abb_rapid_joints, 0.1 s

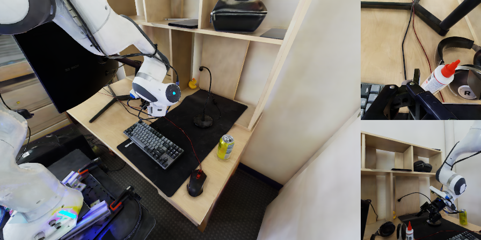R joints -33 18 26 -131 74 130 17, 559 99 166, 28 80 -54, 94 -12 32, 68. Camera 94 -467 628, 61 44 -65, 58 -81 -1
MoveAbsJ [-32.9,18.4,26.2,-131.0,74.4,130.0,17.3], vmax, fine, tool0;
g_MoveTo 68.0;

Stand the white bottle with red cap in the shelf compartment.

MoveAbsJ [-36.2,26.5,24.3,-129.0,82.2,126.1,24.1], vmax, fine, tool0;
g_MoveTo 68.1;
